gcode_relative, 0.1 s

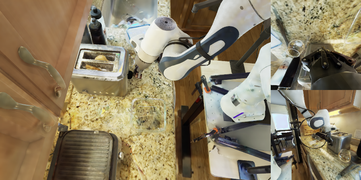R 535 -59 104, 30 -1 -95, 2 100 -1, 0. Camera 494 400 828, 4 -46 -89, -100 -9 0

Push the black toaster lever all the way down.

G91 G1 X0.0 Y0.0 Z-2.0
